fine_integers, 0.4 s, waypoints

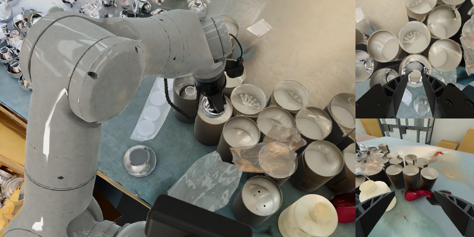R 255 -422 245, 76 29 -58, 36 -93 1, 89. L 436 69 200, 12 -15 -98, -80 -60 -1, 37. Camera -2 1 989, 41 16 -90, 36 -93 0
25538,-42174,24521,-26125,-4962,-13403,8914,43639,6904,20047,27263,-13585,2734,3658

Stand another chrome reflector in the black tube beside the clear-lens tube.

25538,-42174,24521,-26125,-4962,-13403,8914,43581,6747,17188,27256,-13554,2637,3174
